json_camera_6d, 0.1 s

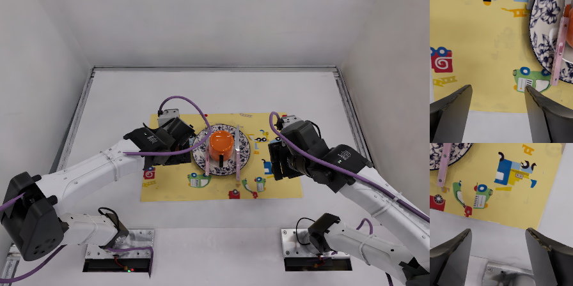R 202 68 738, -15 -8 99, 96 -23 13, 59. L -129 42 799, -3 -8 100, 100 -9 3, 59. Camera 851, 0 -49 -87
{"right": {"position": [0.202, 0.068, 0.738], "rotation": [-0.219, -0.970, -0.107, 0.965, -0.232, 0.126], "gripper": 0.059}, "left": {"position": [-0.129, 0.042, 0.799], "rotation": [-0.092, -0.992, -0.083, 0.995, -0.094, 0.025], "gripper": 0.059}}

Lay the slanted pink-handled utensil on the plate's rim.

{"right": {"position": [0.202, 0.068, 0.738], "rotation": [-0.220, -0.970, -0.106, 0.964, -0.232, 0.127], "gripper": 0.060}, "left": {"position": [-0.146, 0.052, 0.797], "rotation": [-0.058, -0.997, -0.056, 0.997, -0.061, 0.051], "gripper": 0.060}}
